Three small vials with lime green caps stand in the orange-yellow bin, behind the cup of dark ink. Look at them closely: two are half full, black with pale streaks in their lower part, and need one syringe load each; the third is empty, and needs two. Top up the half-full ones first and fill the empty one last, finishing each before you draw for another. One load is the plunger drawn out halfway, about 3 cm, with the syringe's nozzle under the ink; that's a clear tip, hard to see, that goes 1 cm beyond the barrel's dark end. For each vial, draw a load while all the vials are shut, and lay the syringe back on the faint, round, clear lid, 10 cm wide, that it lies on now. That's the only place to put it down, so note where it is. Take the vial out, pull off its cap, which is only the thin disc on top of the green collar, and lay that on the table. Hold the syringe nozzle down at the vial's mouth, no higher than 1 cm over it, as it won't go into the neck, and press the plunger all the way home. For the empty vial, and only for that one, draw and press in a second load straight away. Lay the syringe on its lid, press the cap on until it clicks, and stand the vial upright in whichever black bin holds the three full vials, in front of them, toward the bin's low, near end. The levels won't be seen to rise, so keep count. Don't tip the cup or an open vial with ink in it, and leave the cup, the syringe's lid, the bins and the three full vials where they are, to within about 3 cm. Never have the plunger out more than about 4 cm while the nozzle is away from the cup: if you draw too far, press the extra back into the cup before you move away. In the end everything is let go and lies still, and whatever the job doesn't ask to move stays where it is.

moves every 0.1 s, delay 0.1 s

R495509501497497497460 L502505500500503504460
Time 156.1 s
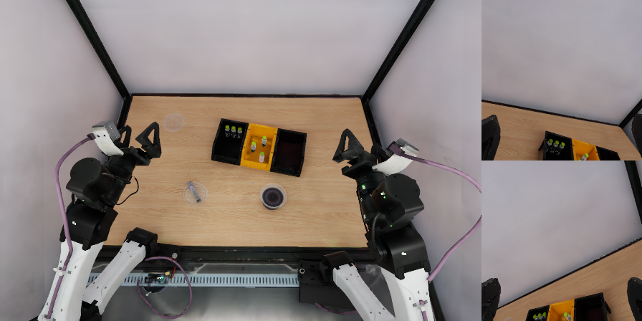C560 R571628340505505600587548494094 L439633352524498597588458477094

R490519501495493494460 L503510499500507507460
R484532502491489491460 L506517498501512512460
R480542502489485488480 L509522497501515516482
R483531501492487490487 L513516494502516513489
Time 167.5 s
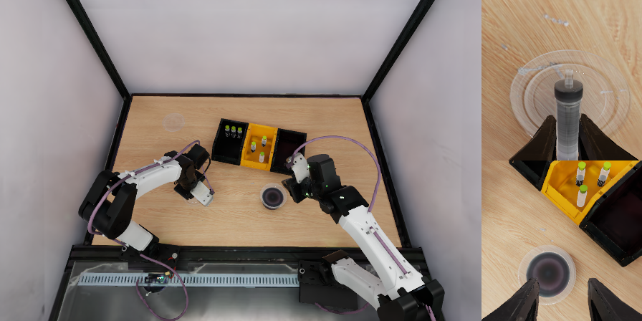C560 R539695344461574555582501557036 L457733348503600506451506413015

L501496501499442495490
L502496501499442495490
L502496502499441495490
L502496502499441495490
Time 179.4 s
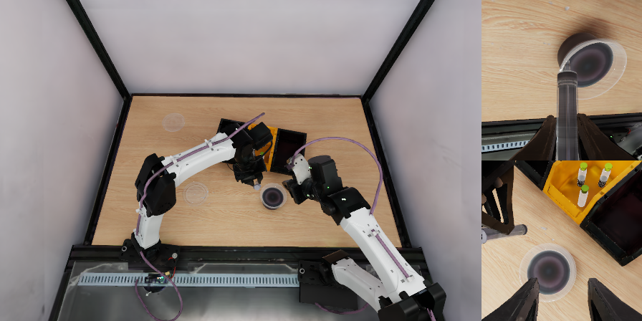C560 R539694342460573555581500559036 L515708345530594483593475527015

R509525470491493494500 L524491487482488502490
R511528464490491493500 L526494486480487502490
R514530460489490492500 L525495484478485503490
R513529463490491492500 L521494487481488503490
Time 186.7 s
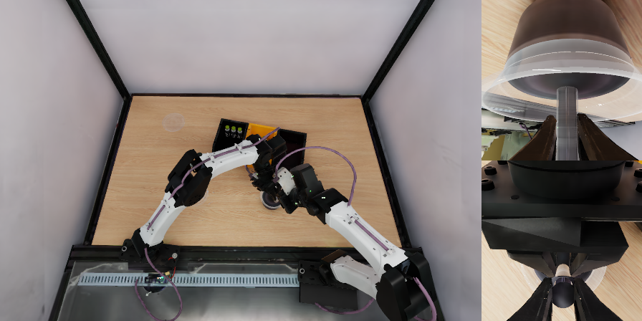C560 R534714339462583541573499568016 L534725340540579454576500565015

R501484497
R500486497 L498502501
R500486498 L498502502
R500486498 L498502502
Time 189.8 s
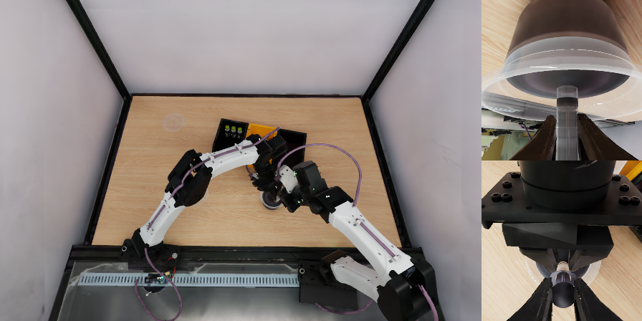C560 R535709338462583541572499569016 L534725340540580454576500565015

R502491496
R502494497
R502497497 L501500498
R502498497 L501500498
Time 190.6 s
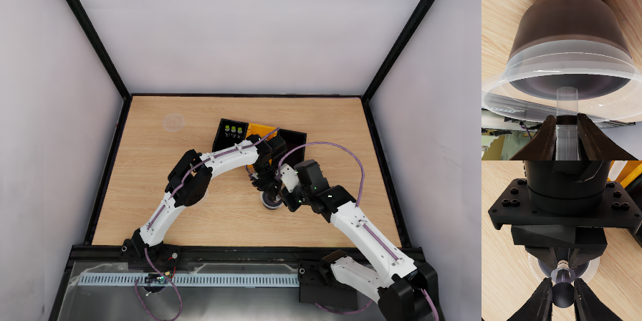C560 R535706338461582541572499569016 L533726340540580454576500565015

R502501498 L502499499
R501502498 L502499499
R501502499 L502499499
R501502499 L502499499
R502502499 L502499499
R501502499499501499520
R501502499499501499520
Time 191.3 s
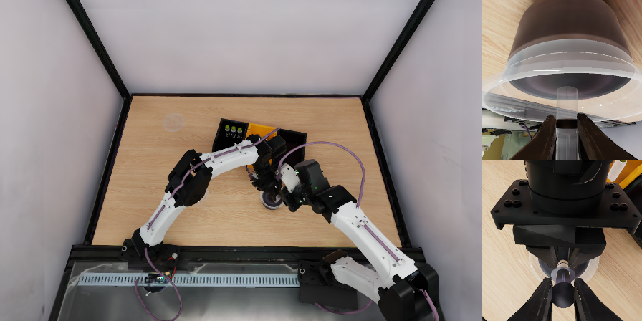C560 R535705337461582541572499570017 L533726340540580454576500565015

R501502499499501499518
R502502504 L502497497
R501501506502503500500 L502497497
R500500507502503500500 L502497497
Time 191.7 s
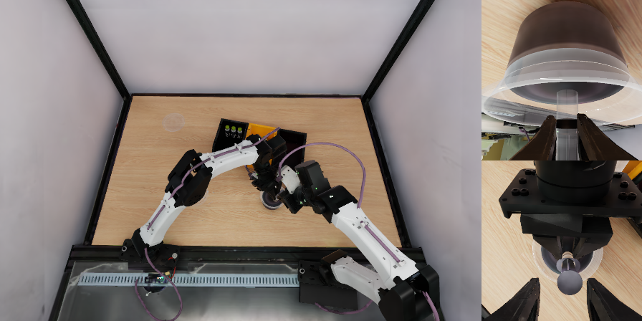C560 R535706336461584539571500570035 L533726341539581456576499565015

R500500506502502500500 L502497497
R501493505502502501500 L502497497
R503486502 L502497497
R508481494 L502498497
R515477485 L501498498
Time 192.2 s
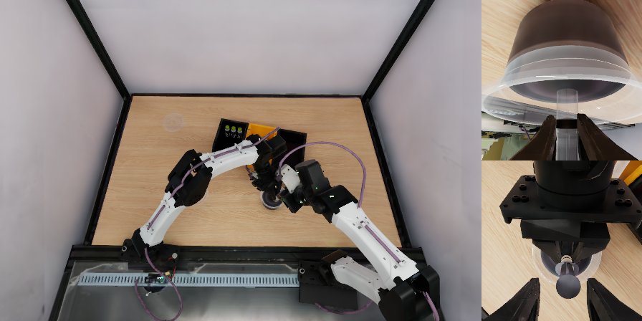C560 R535703337460582541571500570035 L533726340539580455576499565015

R525480473 L501499499
R531485465
R527491464496499498500
R517498472495498498500 L500485500
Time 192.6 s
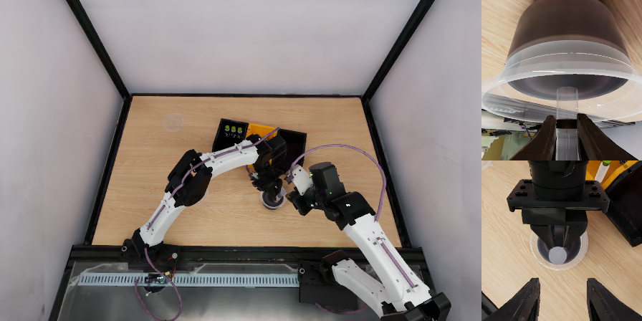C560 R542696332461580546574498567035 L533726340540580454576499565015

R507504481494497498500 L500471500
R502505489495497499500 L496457500505502502490
R501505493496498499500 L491450500509504503490
R500503495497498499500 L487461498509504505490
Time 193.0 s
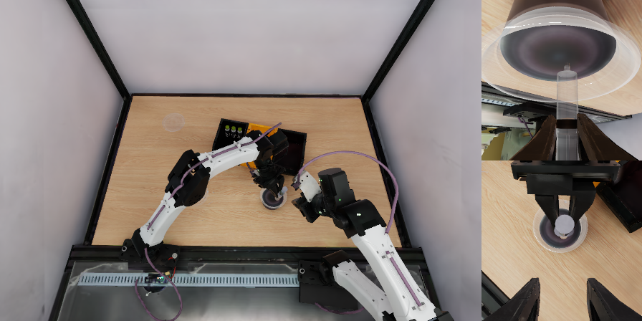C560 R545695327462581544573498568035 L535718341541580456576497565015

R500503495497498500500 L471469499514507507490
R500502496 L458475501519510508490
R500501497 L463479501518510506490
R496502508499498499494 L457485502519510506490
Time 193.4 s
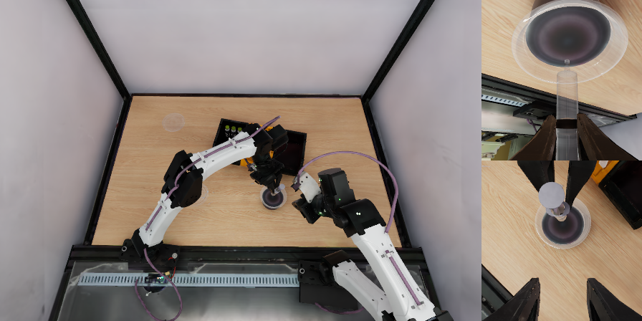C560 R545696326461582542573499569035 L529712341535585461579495561015

R491504519499497499494 L455492504520511507490
R489505523500497498500 L454499505519510508490
R485506533501495498500 L455497511522510506490
R482503539503494499500 L454495515524511505490
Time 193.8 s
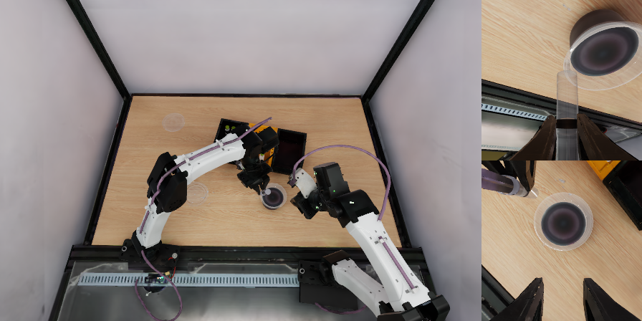C560 R543700330463586535571502570029 L516709339525592471586493551015

R482499542505494499500 L456496516523510504490
R480500544505494500500 L457494518523510504490
R479502544505493499500 L458496519523510504490
R478503546504493499500 L457498518523510505490
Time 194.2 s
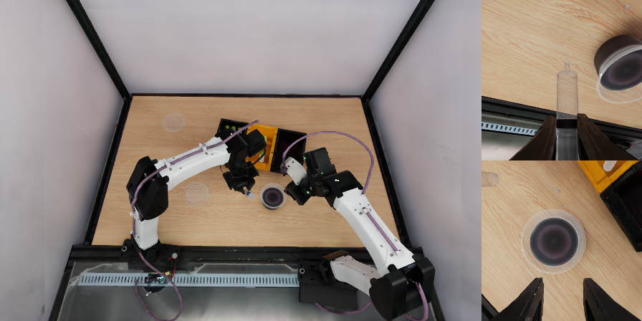C560 R539702341464588532568501573029 L504709339520596481590489543015

R477503547504492499500 L455498518524510506490
R476504546504492499500 L455496518524510506490
R476504545504492499500 L456496519524510506490
R476505544503492498500 L456496519524510506490
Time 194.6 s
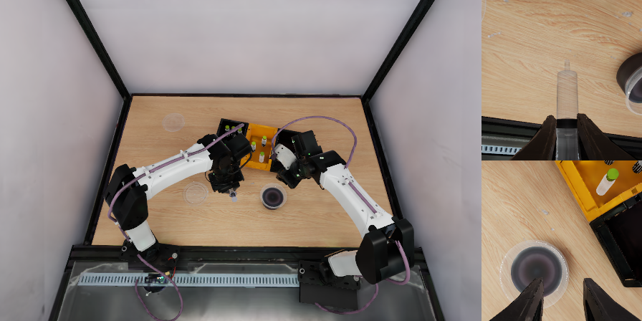C560 R534705354464589529563500578029 L491709340516599495593487533015

R476505543502492498500 L456497520524510507490
R477506542502492498500 L456498519524510507490
R478507540501492498500 L455497520524510507490
R479509538500492497500 L455497520524509507490
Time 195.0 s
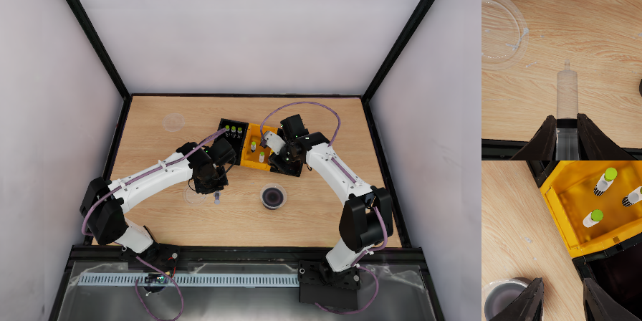C560 R527707369464589528558498582029 L479709341513599510596485522015

R479510535498492497500 L456496520524509508490
R479511533497491496500 L460499520524509508490
R479512531496491496500 L463503519524510509490
R480513530496492496500 L466507519524510509490
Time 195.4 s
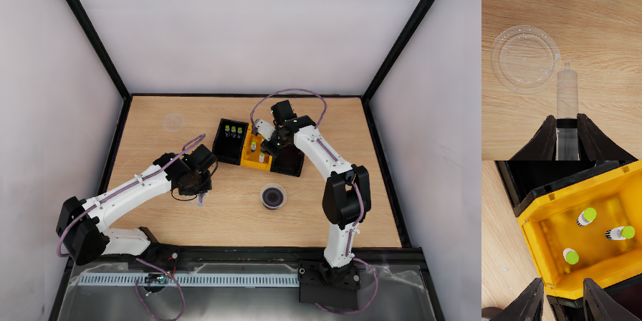C560 R521709384465590526552496585029 L466709343511596525598486511015

R480514529496492496500 L474514519524509509490
R481514526495492495500 L482518520524508508490
R483513522495492495500 L489519520523507508490
R487512512494494496500 L494513520521506506490
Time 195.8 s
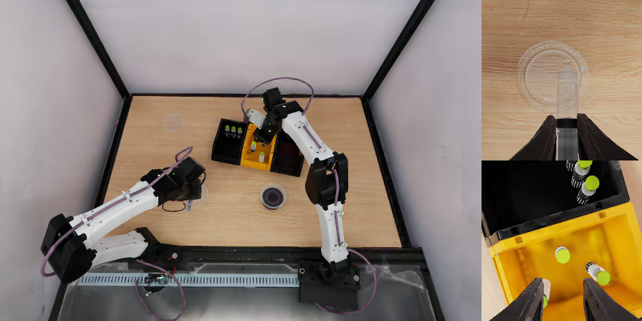C560 R515712398465591524546494589029 L458716343509592538600490500015

R494511498493496496500 L498509520521505505490
R498508488493497496500 L501507519520505504490
R500505486494498497500 L501507517518504504490
R498503489496499498500 L501505517516503504490
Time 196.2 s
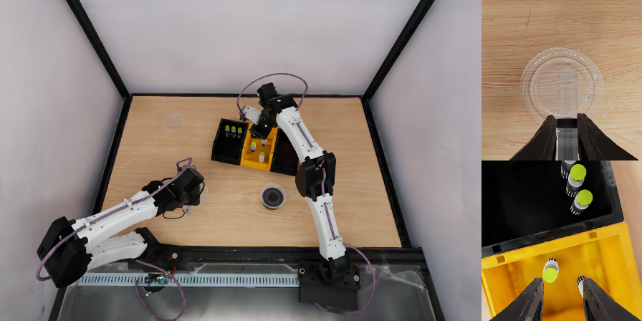C560 R513714402466592520543496590029 L456723344508588547600494493015

R497504492 L501502516515501503490
R496503494 L501501515515501502490
R497503495 L500501514514501503490
R498503497 L499501513513501503490
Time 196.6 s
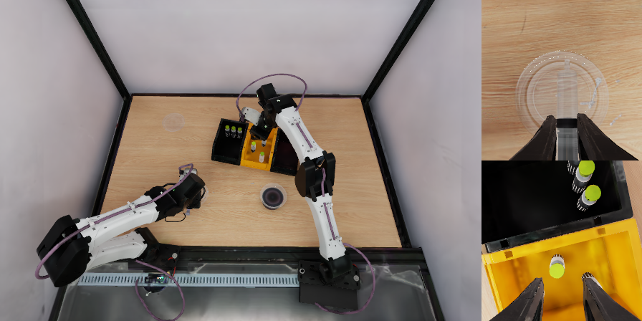C560 R513714400467593517542498591029 L457727345509584553599496489015

R500502499 L500500513513501503490
R501502500 L500498512512500502490
R501502500 L499496511510499502490
R502502500 L499494512509499502490
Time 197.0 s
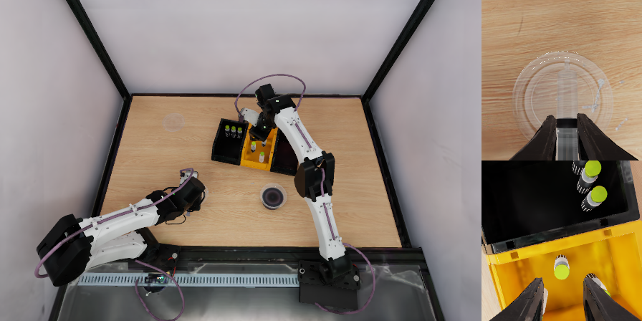C560 R512714400467593517541498591029 L457729345510582556599497487015

R501502500 L498493511508498502490
R501502500 L498494510508498503490
R501502500 L497495509507498503490
R501502501 L497495508507498503490
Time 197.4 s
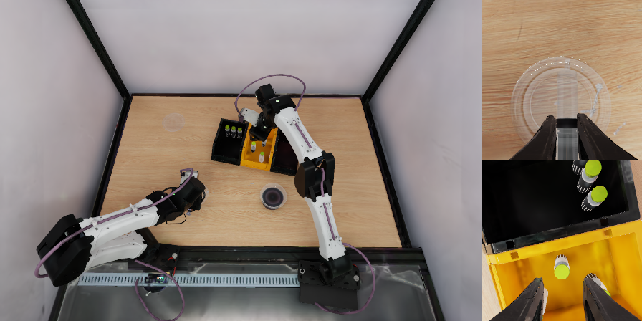C560 R512714400467593517541498591029 L457728346510581558599497487015

L497497506505499503490
L497499503503499502490
L498501501
hold
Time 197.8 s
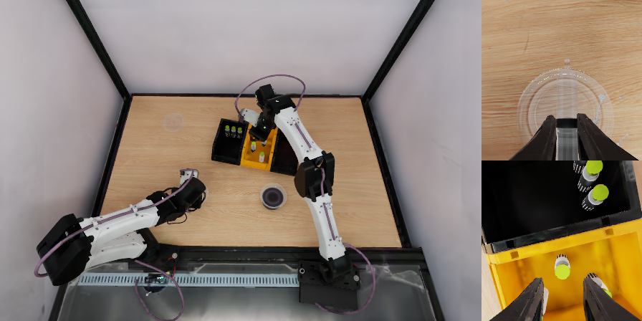C560 R512715399467593517541498591029 L457727348508577563599500488015

hold
hold
hold
hold
hold
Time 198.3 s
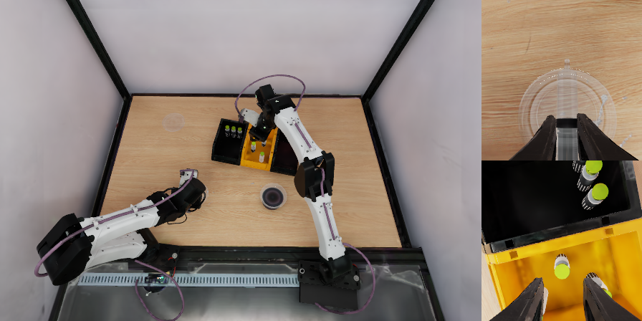C560 R513715399468593517542498591029 L457727348507577563599500488015

hold
R500498501
R500498501
R500506501 L500506500
R499514501499499500500 L501512500
R499514500 L501511500
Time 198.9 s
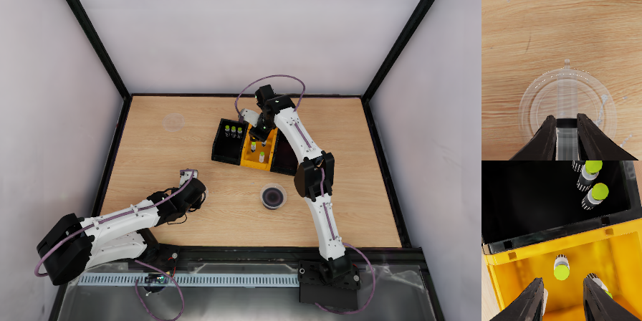C560 R512716399468593516542499591029 L456728348507577563599501488015

R499512500499499500500 L502509501
R499513500 L504505503
R499516499498499499500 L504505503
R499513499 L503504502
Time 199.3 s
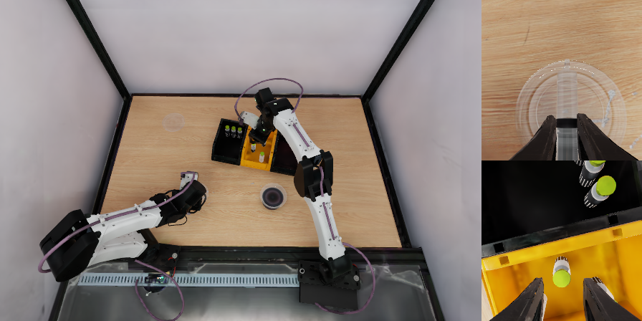C560 R512720400468594515542500591029 L456732348506578562599502488015

R499510500 L503503502
R500508501 L503503502
R500509500 L502505502
R500510499 L502506501
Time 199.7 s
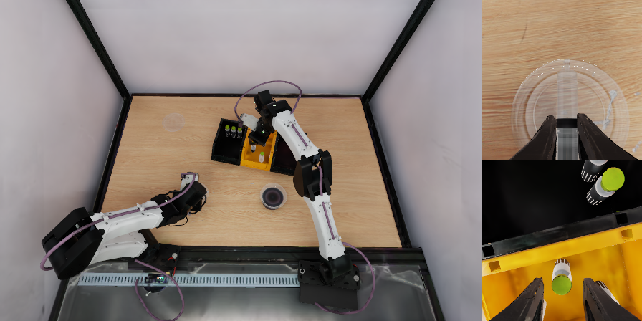C560 R512724400469594514542500591029 L456733348506578563599501488015

R500510499 L503505502
R500504500 L503503502
L503501502
R499496501
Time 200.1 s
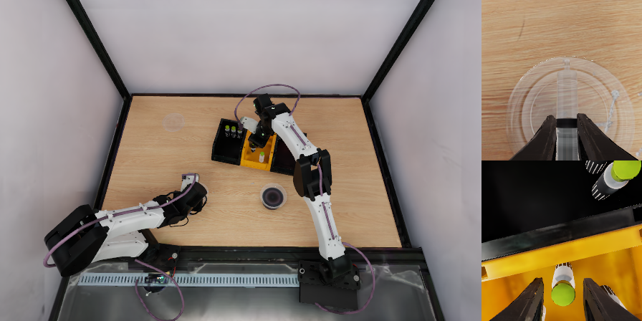C560 R513727399469594513542501591029 L456735348507577563599501488015

R500496500
R500496500
R500496499
R500495499
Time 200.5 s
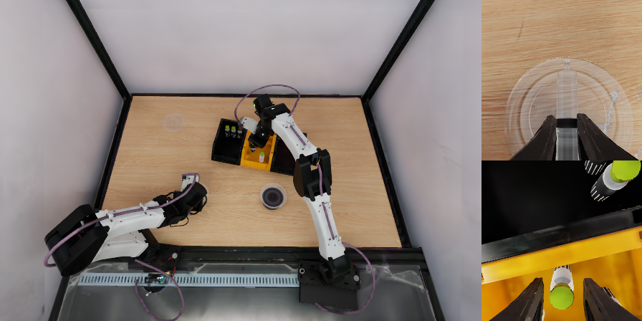C560 R512728400469594513542501591029 L457735348507577563599501488015

R500495499
R500494500
R500493501
R499492501
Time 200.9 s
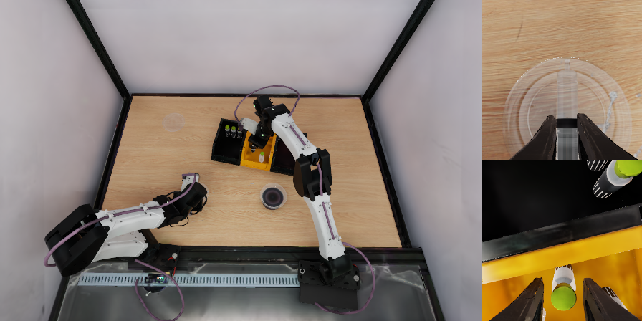C560 R513729399469594513542501591029 L457735348508577563599500488015

R499492501
R499492501
R500493501
R500495501
R500497500
hold
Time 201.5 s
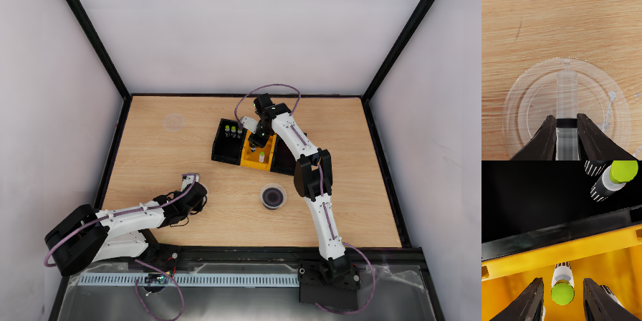C560 R513727400469594514542500591029 L457735348508577563599500488015

hold
hold
L499500499499500501526
L499500499499500501526
L499500499499500501523
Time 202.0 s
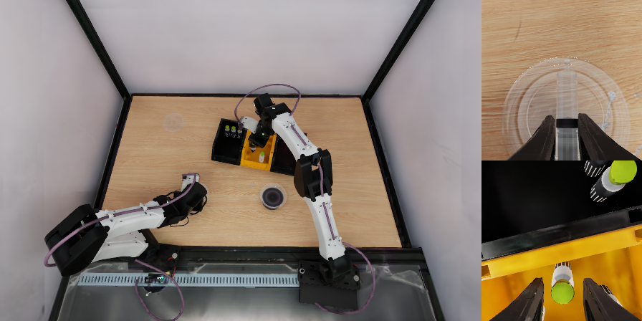C560 R512727400469594514541500591029 L457735348508577563599500488027

hold
hold
L500498501
L500498502
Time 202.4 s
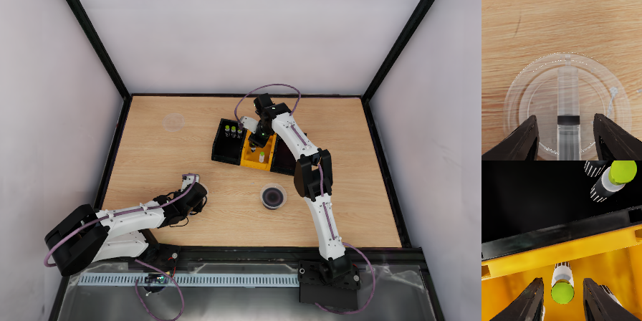C560 R512727400469594514541500591029 L457735347507578562599500487039

R500501500500500500470 L501497502
R500501500500500500470 L501497503
R500501500500500500485 L502497502
R500501500500500500486 L501497503
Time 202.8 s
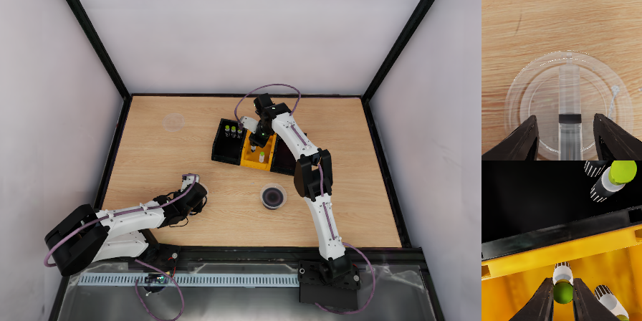C560 R512727400469594514541500591015 L457736347507579561599501487039

R500501500500500500486 L502497503
R500488500 L501491503
R500475500500502500490 L501485503
R500463500500509500490 L500480503
R500460500499517500490 L499478502
R502471496497523500490 L500476501501501500500
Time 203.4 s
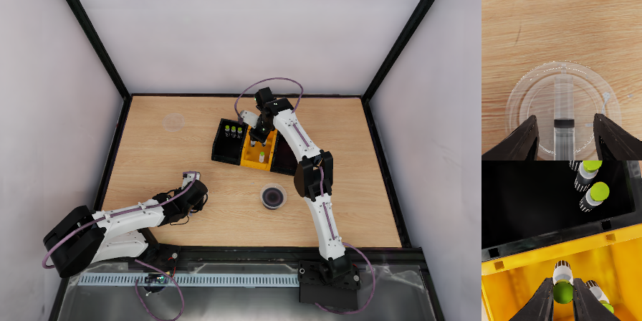C560 R512717402468593519544497590015 L458731348508578562599500487039

R503477493497527501490 L500475499
R502479491497529501490 L506479500503507499500
R502474493499531502490 L511483500505513497500
R500474494499532501490 L517493499507518496500
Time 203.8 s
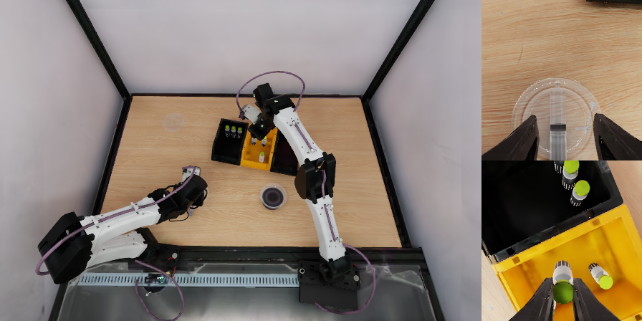C560 R513710399472593523562499579015 L460724350511576564599499485039

R500483489497532500490 L524498500508522494500
R501494480495533499490 L527504501508524493500
R502499474496533499490 L531503502509526491500
R503500470497534499490 L534498504511526489500
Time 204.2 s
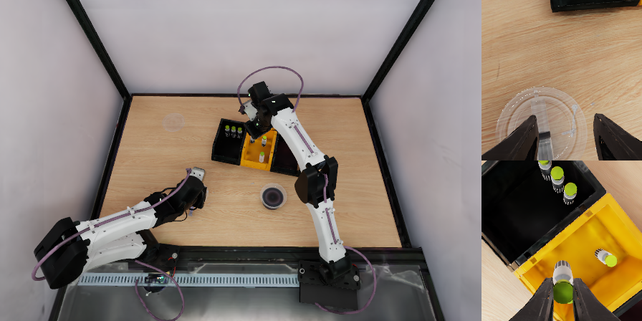C560 R512705393480595526582501557015 L465724350527571565593498464039

R501495476502534501490 L536496504512527489500
R500494481504535501490 L537495504512527489500
R501497481504535501490 L536494504513527488500
R501499481504536501490 L536492503513527488500
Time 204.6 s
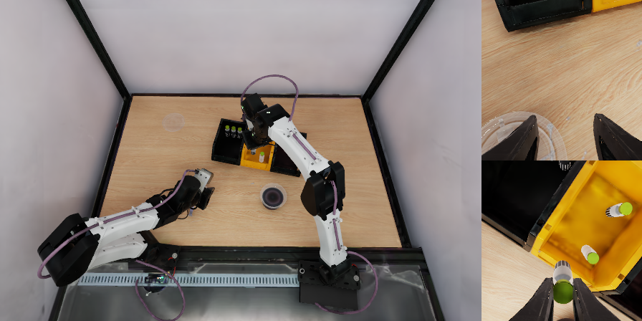C560 R512704383488595529593501536015 L472725351543565562584495446039

R501502479503536500490 L537491502514528487500
R502501479503536500490 L538488501514528486500
R503500478503535500490 L537486501515528486500
R505501476502535499490 L536484499515529485500
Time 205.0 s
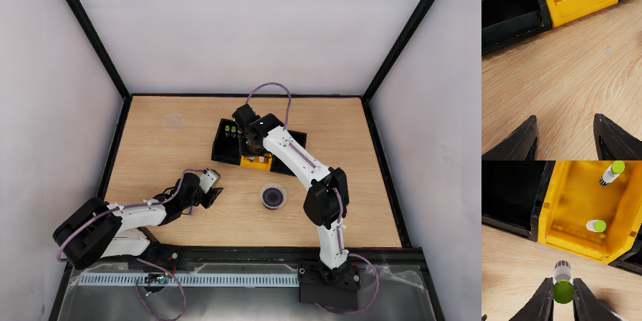C560 R510703374497595532600502505015 L482727353563557553568495426039

R507502474502536498490 L535482499516529485500
R508503473501536498490 L535481498516529485500
R510506471500536497490 L537478499517529485500
R511511476500536496490 L530473500515523486500
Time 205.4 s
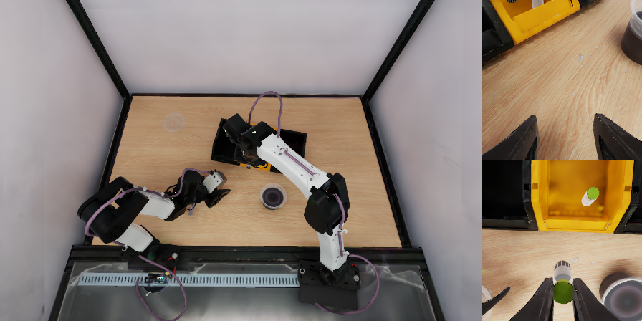C560 R508703365504595532597504477015 L490730352577549540548495413039

R513515480500536496490 L521472500512516488500
R513523487500535495490 L511475498509510490500
R514532492499535495490 L506481497506507492500
R512539497499534494490 L504485498505505494500
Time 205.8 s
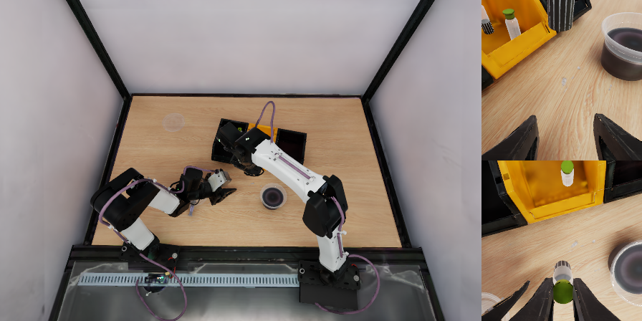C560 R508704361510595531588506453015 L494727353584542535539499408039

R512548498497534493490 L503487499504504495500
R511551498497528492490 L502490498503503496500
R511546497497521492490 L501493498502502497500
R510538498499515492490 L500496499
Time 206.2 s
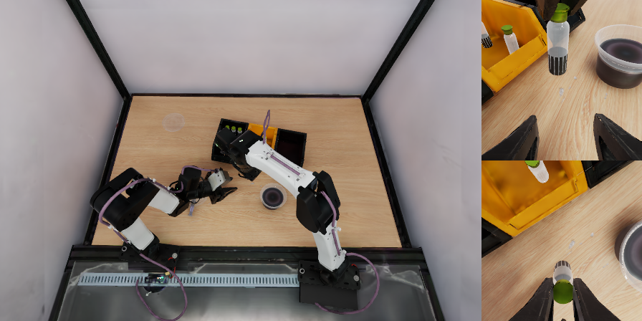C560 R510713360517595525572505431015 L495724353587537533536500407039

R507530501500511493490
R506528502500508493490 L499501499
R506528501500505493490 L499502499
R507528500499504493490 L499503499
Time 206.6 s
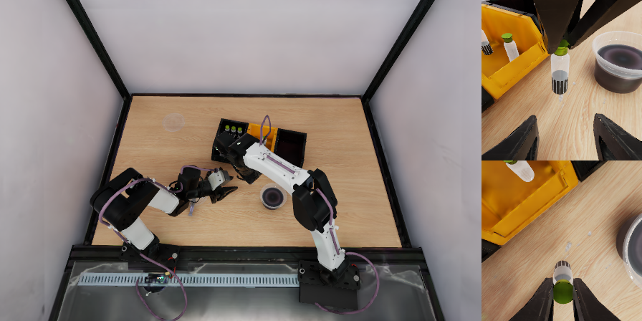C560 R510718360519595523566505425015 L496722353588535533535501406039

R507528500499503493490 L499503499
R506526501499503493490 L498503499
R507527501499502493490 L499503499
R507525500499502492490 L499502499
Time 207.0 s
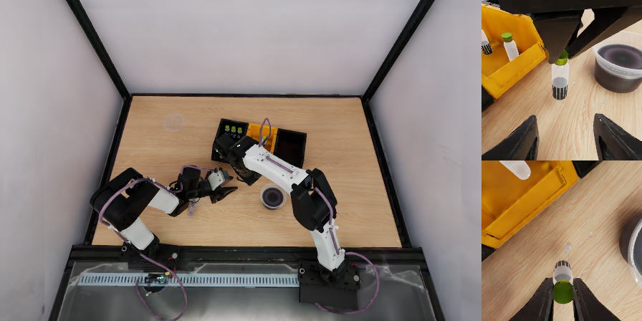C560 R510721360519595524565506424015 L495723353588535533535501406039

R508523499499502492490
R507520500499502492490
R508519499499502492490
R508518499499502492490
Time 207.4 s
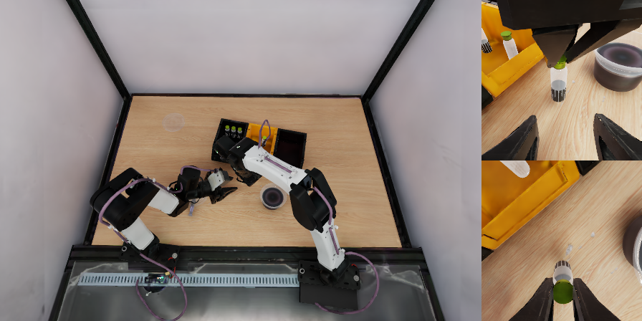C560 R510722360519595524565506424015 L495723353587536533535500406039

R508518499499502492490
R508516499498502493490
R506510499499502495490
R504503499
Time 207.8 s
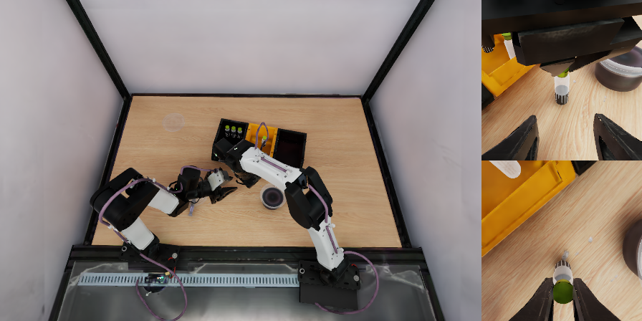C560 R511727360524594523564502423015 L495723353587536533536501407039

R503498499
R502498498
R502498498
R501498498
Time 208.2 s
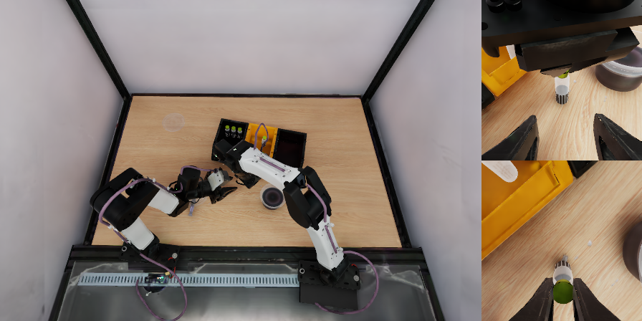C560 R511727361526594523563501423015 L495723353587536534536501407039

R501498498
R501498499
hold
hold
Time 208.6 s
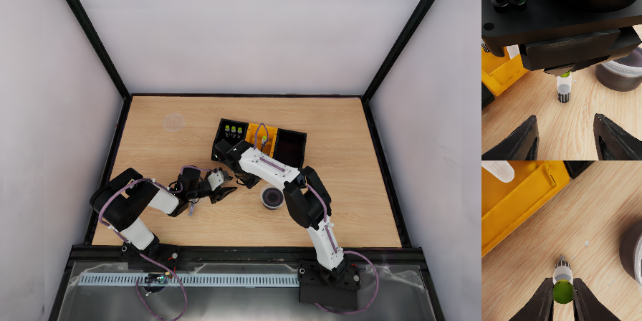C560 R512727360527594522563500423015 L495723353587536534536501407039

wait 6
R499499500500499501528
R499499500500499501528
R499499500500499501524
R498498500
